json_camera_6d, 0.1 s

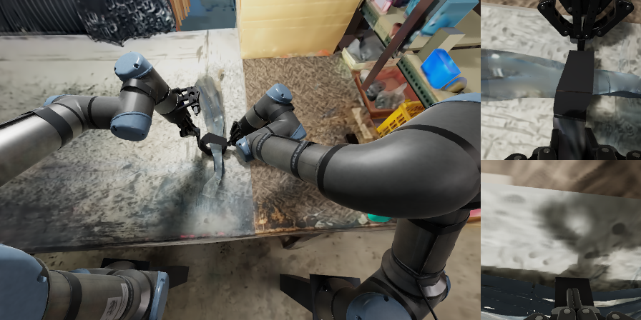R -46 -68 837, -57 45 69, 16 88 -45, 0. L -174 -109 734, 24 34 91, 22 89 -39, 28. Camera 761, 0 -45 -89
{"right": {"position": [-0.046, -0.068, 0.837], "rotation": [0.806, 0.141, 0.575, 0.165, 0.880, -0.446], "gripper": 0.000}, "left": {"position": [-0.174, -0.109, 0.734], "rotation": [0.945, -0.297, -0.141, 0.223, 0.894, -0.390], "gripper": 0.028}}

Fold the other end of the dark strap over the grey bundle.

{"right": {"position": [-0.046, -0.069, 0.837], "rotation": [0.806, 0.141, 0.576, 0.165, 0.880, -0.446], "gripper": 0.000}, "left": {"position": [-0.155, -0.115, 0.731], "rotation": [0.963, -0.261, -0.066, 0.217, 0.898, -0.382], "gripper": 0.000}}
